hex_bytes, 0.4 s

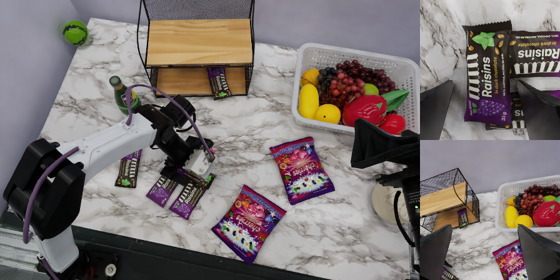R 269 385 150, 7 8 99, 95 30 -9, 86. L -58 759 180, 53 76 -37, -53 -4 -84, 85. Camera 779, -1 94 33, 100 1 0

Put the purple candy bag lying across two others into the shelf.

8008008008008008000007ED8188267EC803804027
